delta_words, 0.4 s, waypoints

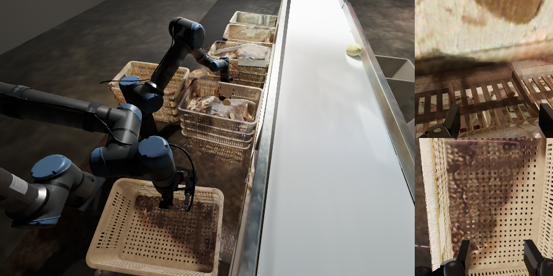R -129 678 253, 0 100 0, -12 0 -99, 51. L 150 1023 1198, 7 88 -47, 93 -22 -28, 70. Camera 1122, 0 79 61, 100 0 0

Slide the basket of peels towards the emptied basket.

R right 58 down 1 away 142 cw 2 close 1 L right 0 tipaway 0 close 1
